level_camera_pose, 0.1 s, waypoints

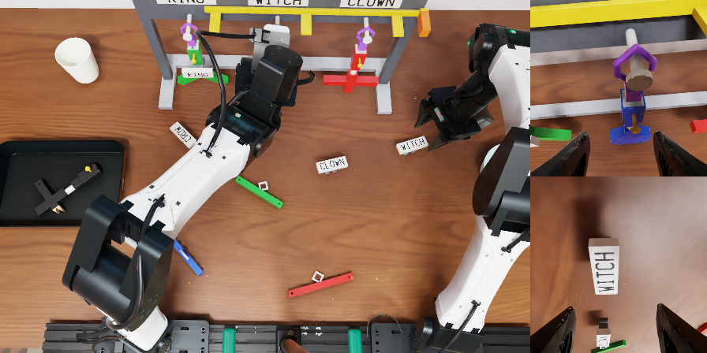R 319 805 376, -31 94 -14, 32 -3 -95, 51. L 6 684 462, 7 50 86, 99 4 -10, 44. Camera 892, 0 94 34, 100 0 0
R580701344469594486532497405051 L502671366507550586599504490044

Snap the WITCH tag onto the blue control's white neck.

R582701346466593488530499405052 L504673367503553585600501495044
